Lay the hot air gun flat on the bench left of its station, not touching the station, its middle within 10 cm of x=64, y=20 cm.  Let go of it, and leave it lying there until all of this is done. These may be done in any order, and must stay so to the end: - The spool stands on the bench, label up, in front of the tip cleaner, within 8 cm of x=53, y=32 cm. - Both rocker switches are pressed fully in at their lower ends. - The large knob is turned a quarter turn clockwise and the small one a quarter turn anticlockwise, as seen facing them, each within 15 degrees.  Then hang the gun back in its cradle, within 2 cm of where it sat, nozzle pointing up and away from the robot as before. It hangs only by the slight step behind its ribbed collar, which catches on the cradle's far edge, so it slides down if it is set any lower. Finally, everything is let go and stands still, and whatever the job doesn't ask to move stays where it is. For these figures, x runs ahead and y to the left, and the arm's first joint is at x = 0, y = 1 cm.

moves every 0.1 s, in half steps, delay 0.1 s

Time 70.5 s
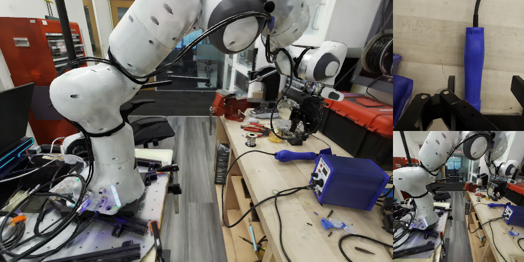C526 R606590422487599498487500599071e513487369

R500508502
R501504504
R501502504
R502500502
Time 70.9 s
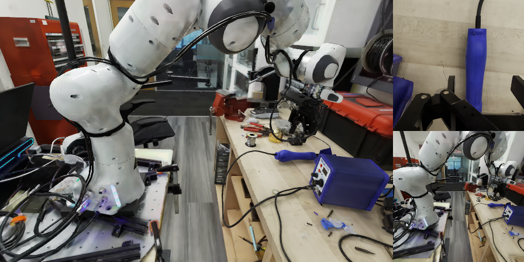C526 R605592422487599498486500599071e513487369

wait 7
R498530502
R494558501
R492572500
R488580498
R487576495
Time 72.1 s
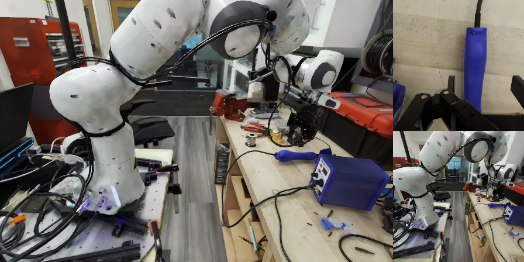C526 R605598423487599499485499599071e515490369

R487560492
R489548492496506499500
R491538492496506499500
R491532492494506497500
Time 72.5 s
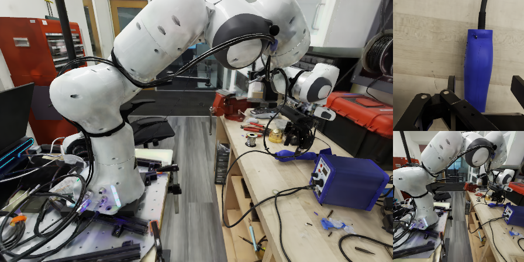C526 R604607423486599500485498599071e517494368

R493522493494506497500
R491520492494506499500
R491518492494506499500
R493520493494506499500
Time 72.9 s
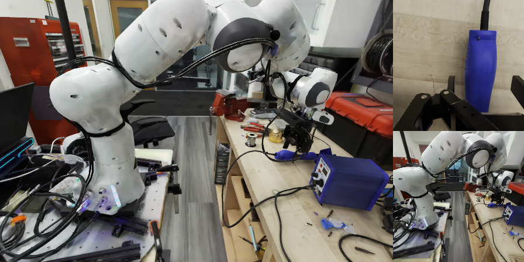C526 R603611423486599501485497599071e518495368

R493522495494506497500
R493524495494504497500
R493520495494504499500
R493514493494506499500
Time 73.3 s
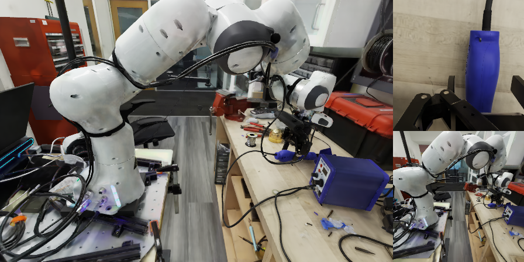C526 R603614423487599501485497599071e518496368

R495508493494506499500
R497504493494506497500
R497502493494506497500
R495502493494506499500
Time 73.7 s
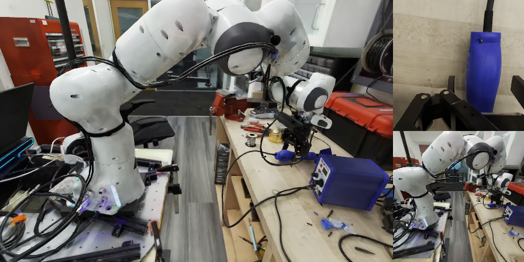C526 R603615422487599501485497599071e518497368

R493500495494504499500
R495498495
R497496495
R497492495
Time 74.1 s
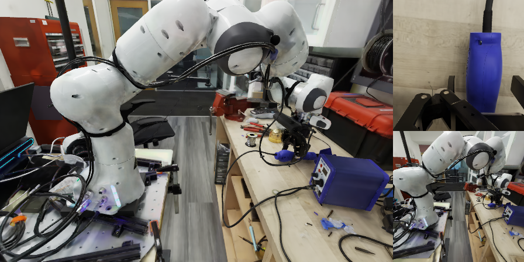C526 R603616422487599499487499599071e518497369

R497492495
R497494495
R498496498
hold
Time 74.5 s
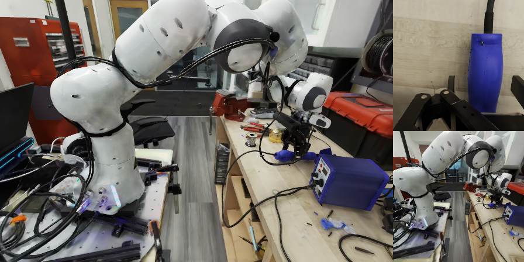C526 R603615422487599498487500599071e518496369

hold
hold
hold
R500502502502500500460
R500502502502500500460
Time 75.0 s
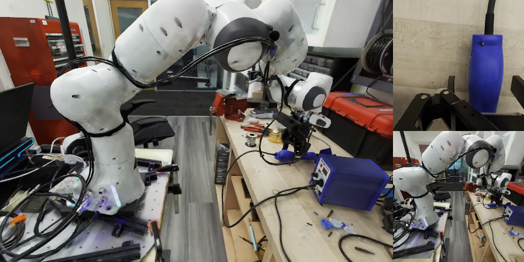C526 R602615421487599498487501599069e518495369

R500502502502500500460
R500502502500500500460
R500500500500500500460
R500500500500500500462
